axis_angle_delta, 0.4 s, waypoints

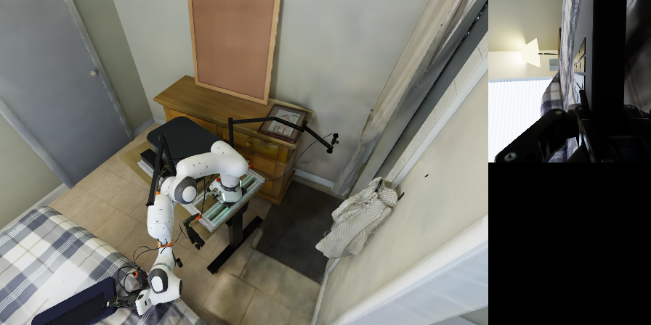R 21 -833 58, -59 -80 -13, 8 11 -99, 25. Camera 652 -603 1281, -46 51 -73, 74 67 0

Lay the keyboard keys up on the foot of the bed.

position: 0.0 0.0 -1.2; rotation: 0.51 -0.69 0.51 0.8; gripper: 0.0
